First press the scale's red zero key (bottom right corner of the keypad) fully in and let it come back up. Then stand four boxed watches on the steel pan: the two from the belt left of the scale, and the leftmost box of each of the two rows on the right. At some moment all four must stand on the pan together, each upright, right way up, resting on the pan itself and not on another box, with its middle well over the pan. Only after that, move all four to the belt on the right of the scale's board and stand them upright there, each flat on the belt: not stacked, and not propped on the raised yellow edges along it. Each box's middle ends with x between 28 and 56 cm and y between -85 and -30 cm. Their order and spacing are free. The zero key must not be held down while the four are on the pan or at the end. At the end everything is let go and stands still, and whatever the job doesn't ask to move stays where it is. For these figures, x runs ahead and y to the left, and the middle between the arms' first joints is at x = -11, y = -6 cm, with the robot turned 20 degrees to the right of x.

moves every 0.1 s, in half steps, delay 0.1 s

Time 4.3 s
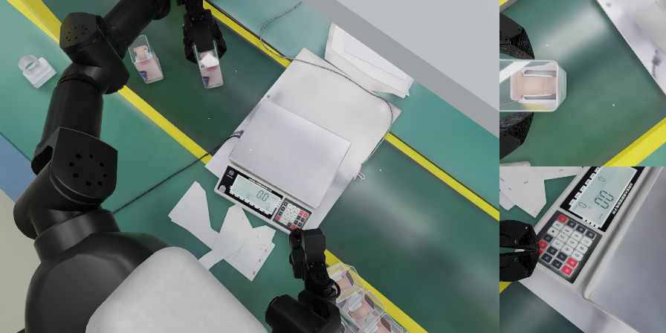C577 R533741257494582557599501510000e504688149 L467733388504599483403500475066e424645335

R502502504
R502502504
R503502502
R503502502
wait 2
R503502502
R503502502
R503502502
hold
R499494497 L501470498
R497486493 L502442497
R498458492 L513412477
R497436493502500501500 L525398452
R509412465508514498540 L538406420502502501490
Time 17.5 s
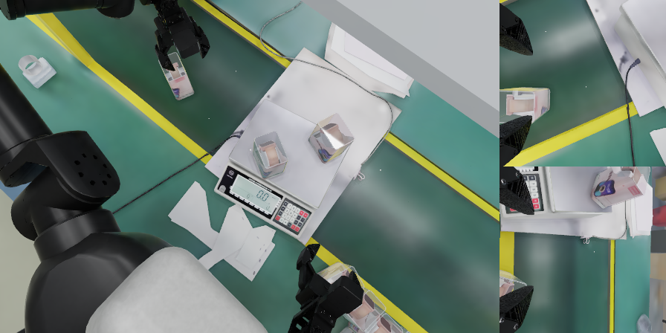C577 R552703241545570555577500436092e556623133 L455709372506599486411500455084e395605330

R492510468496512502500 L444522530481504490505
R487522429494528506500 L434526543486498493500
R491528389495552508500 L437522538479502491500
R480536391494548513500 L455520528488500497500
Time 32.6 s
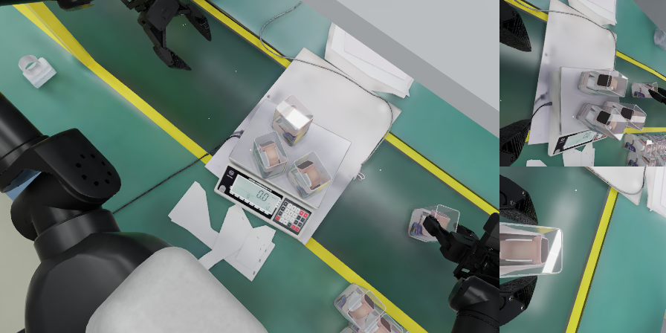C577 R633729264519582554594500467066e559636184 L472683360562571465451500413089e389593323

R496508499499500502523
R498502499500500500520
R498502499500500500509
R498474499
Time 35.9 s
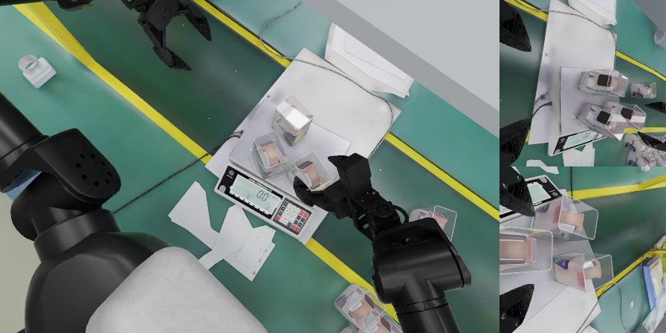C577 R536696294464571561586500551089e564621175 L472683360562571465451500413089e389593323

R498550499
R498530499500500500460
R498512496500500500460
R498500499500500500460
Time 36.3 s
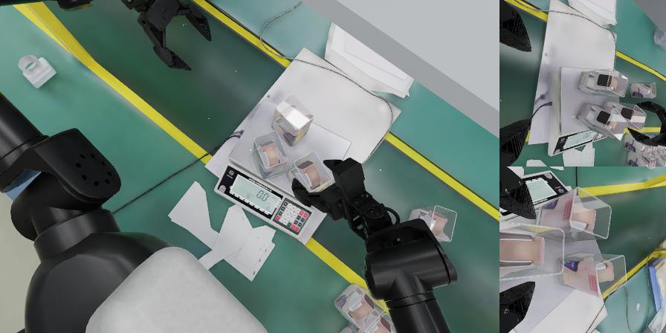C577 R535701294464571561586500551066e563624175 L472683360562571465451500413089e389593323

R501500498500500500475
R502476497500502500475
R505452496500502500475
R535446480503508499490
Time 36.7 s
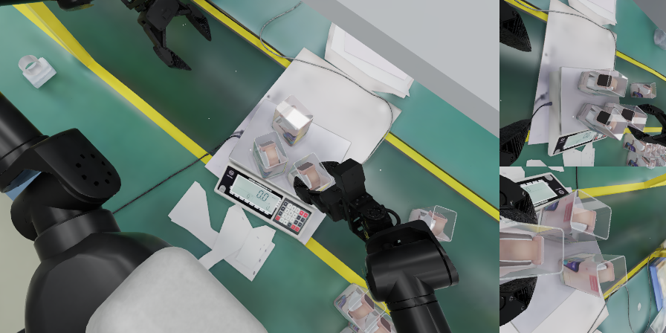C577 R536698293464571561587501550066e564622172 L472683360562571465451500413089e389593323

R564456458501516498490
R594490433499524497490
R603508427503526499490
R611532418500528500490
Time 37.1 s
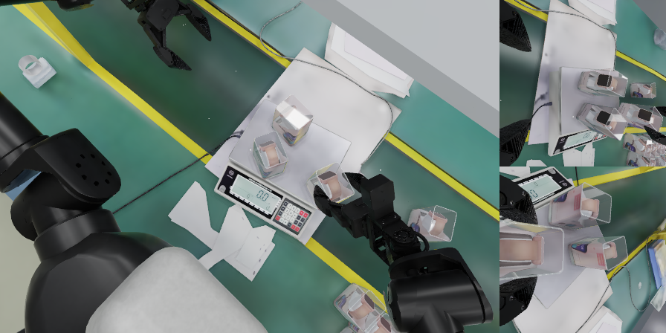C577 R553694282474571566593500536066e564619160 L472683360562571465451500413089e389593323

R608544415500528500490
R606548419500528500490
R607554417499528502490
R604556418499528502490
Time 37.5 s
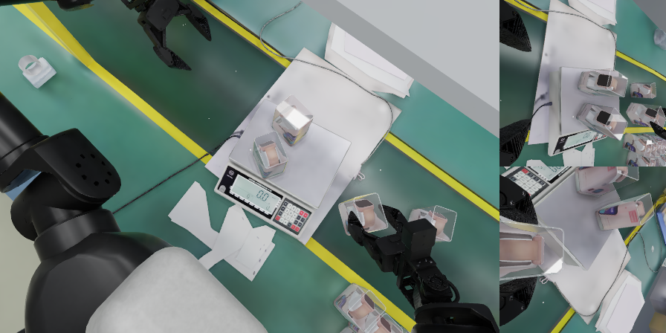C577 R575703265488570570599500517066e561623145 L472683360562571465451500413089e389593323

R604560418499528502490
R603562419500526500490
R602566418498526499490
R595568421497526501490
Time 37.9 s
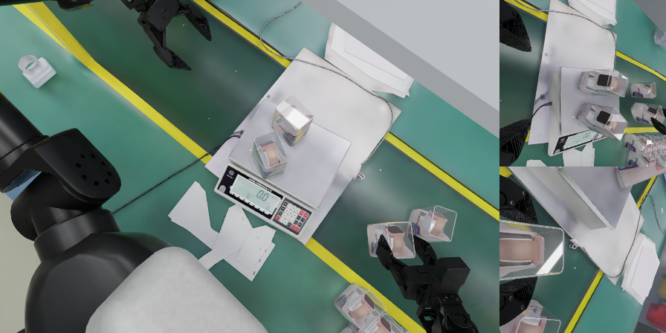C577 R597714250502570571600500498066e558627138 L472683360562571465451500413089e389593323

R590568425499524502490
R568560444499518502490
R546552459497514501490
R516526487
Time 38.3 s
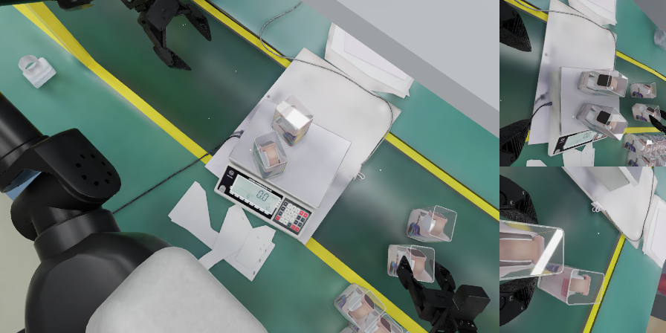C577 R612726238511571569599500484066e557631137 L472683360562571465451500413089e389593323

R505510496
hold
hold
hold
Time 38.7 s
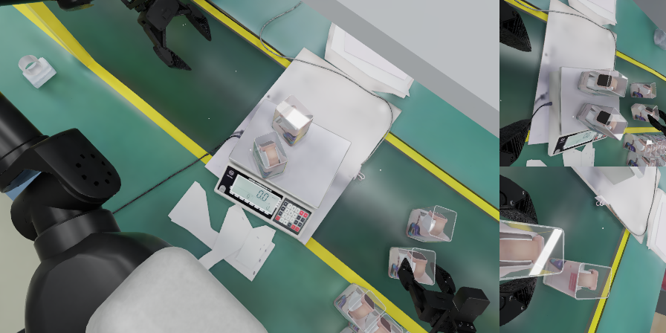C577 R613727237512571569599500483066e557632138 L472683360562571465451500413089e389593323

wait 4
R498510499
R498520499
R498528499
R498528499
R498516499500498500523
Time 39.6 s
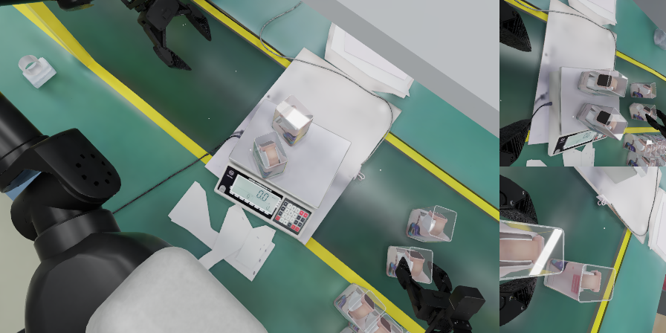C577 R612731237512571569599500483066e557634139 L472683360562571465451500413089e389593323

R499506497500498500523
R502502497500500500520
R499502497500500500509
R498476499
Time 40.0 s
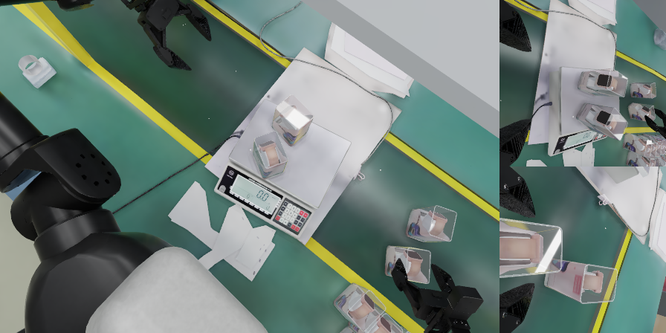C577 R613732237512570570599500483089e557634139 L472683360562571465451500413089e389593323

R499448497
R495434508
R481440518501498498500
R443444539500490500500
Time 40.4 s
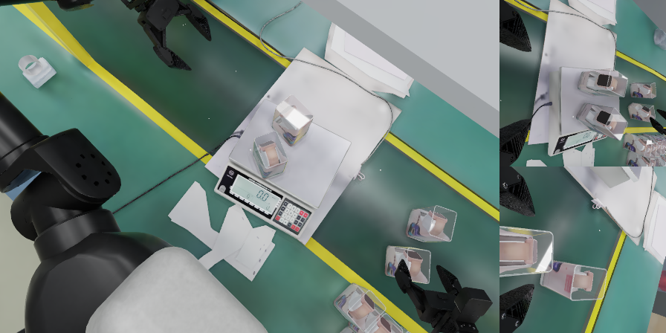C577 R610722239511571570599500484089e557630136 L472683360562571465451500413089e389593323

R418444556501486498500
R398442572501484498500
R391446572500484500500
R390446576503482499500
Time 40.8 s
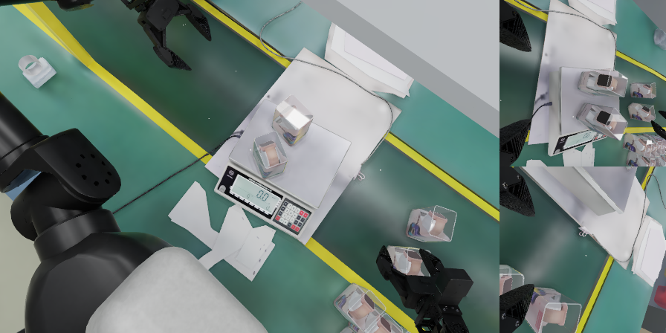C577 R593713249505572570600500493089e557626136 L472683360562571465451500413089e389593323

R386450578503482499500
R386454576500482500500
R385452577500482500500
R387452577501482498500
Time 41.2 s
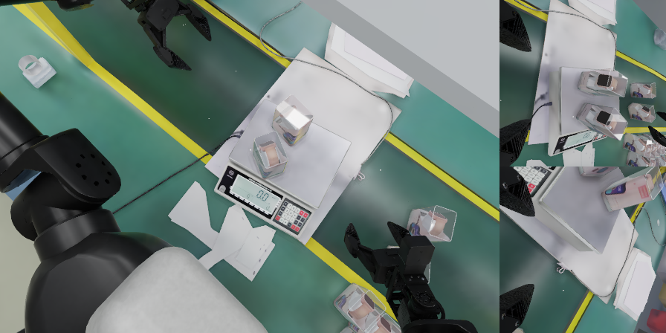C577 R567703266495571570600501506089e560623144 L472683360562571465451500413089e389593323

R386454576503482499500
R386454576503482499500
R387456574501482498500
R386456576501482498500e510476590
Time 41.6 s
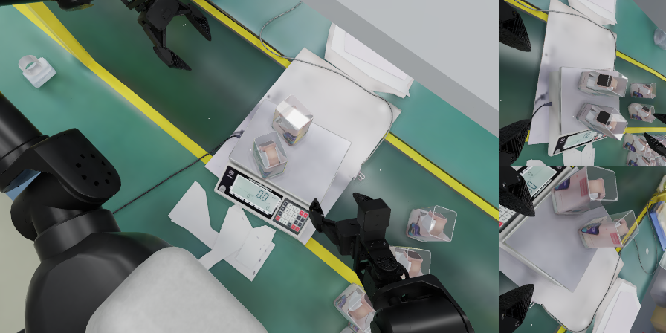C577 R544694282487571569598500518089e563621158 L472683360562571465451500413089e389593323

R386458576500482500500e505474599
R393462571500482500500
R399462570501484498500
R421468555501488498500
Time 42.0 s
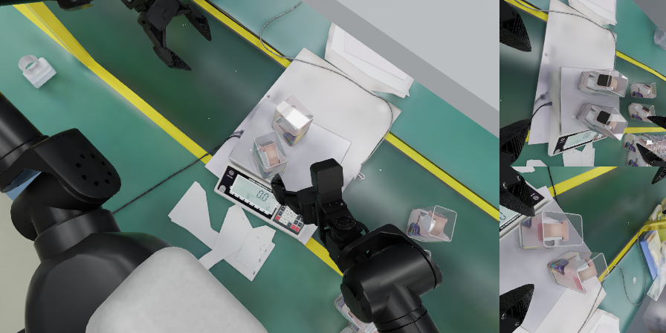C577 R521686296478571567595501530089e564617176 L472683360562571465451500413089e389593323

R439476541501490498500
R477490521
R494496506
R504500501
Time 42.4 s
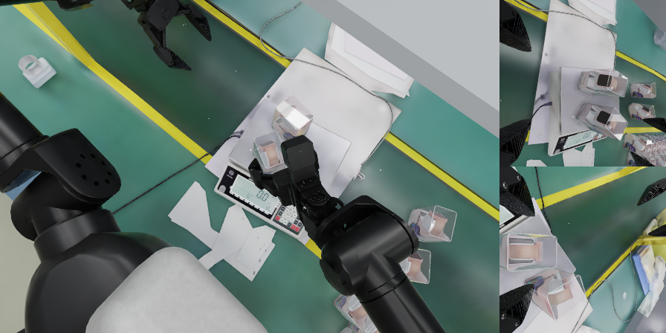C577 R513683302476571567594500534089e562616186 L472683360562571465451500413089e389593323

hold
R504500501
R503500499
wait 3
R496514514
R490530529
R485550533
R487558527497498501500
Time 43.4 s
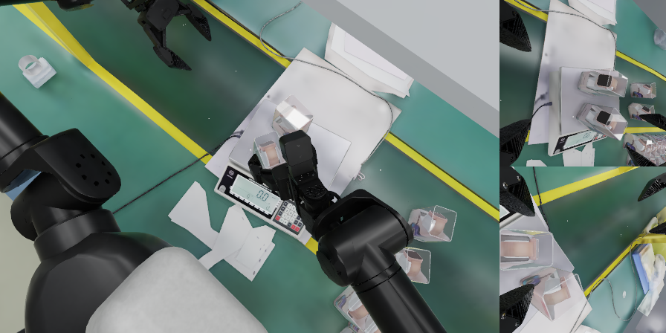C577 R513687306476570567594499534089e561618188 L472683360562571465451500413089e389593323

R491558513
R496554502
R497552498
R495550497
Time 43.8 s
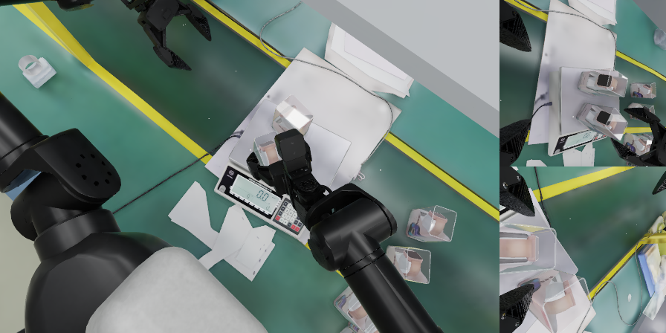C577 R512698309476571566594500534089e559623192 L472683360562571465451500413089e389593323

R495530497499500502460
R497512498499500502460
R497500501500498500460
R498500499500498500475
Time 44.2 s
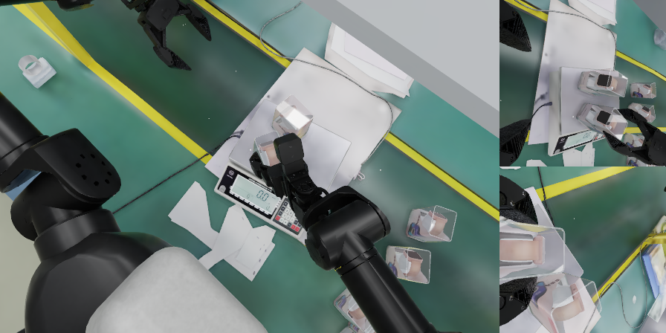C577 R511702308476571566594500534066e559625193 L472683360562571465451500413089e389593323

R497470501500500500475
R499442502500500500475
R500394507e507454493
R504368505e505440492
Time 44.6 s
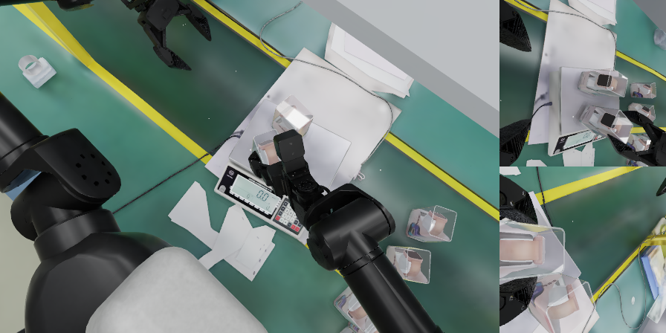C577 R511693307475573564594501535066e560620192 L472683360562571465451500413089e389593323

R518358505506502499490
R538366501506504499490
R577406488504512498490
R606438481503516499490
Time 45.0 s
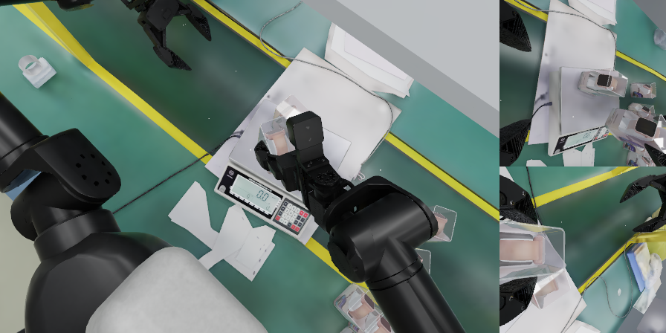C577 R516670306477571566595501532066e561610188 L472683360562571465451500413089e389593323

R628488472500520500490
R635512474503522499490
R632542470500522500490
R627558466499520502490
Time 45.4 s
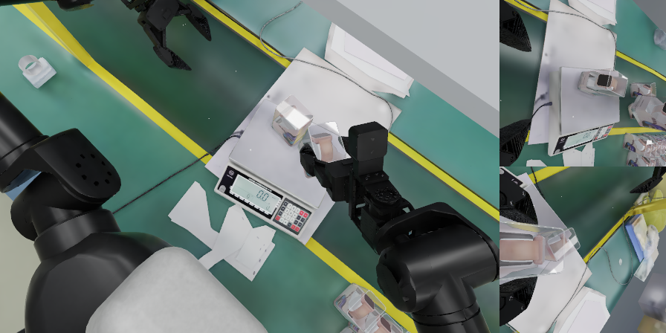C577 R545669300488571570599500517066e563609176 L472683360562571465451500413089e389593323

R622568468499518502490
R622574468499520502490e503526466
R614582469499518502490
R615586468498518499490
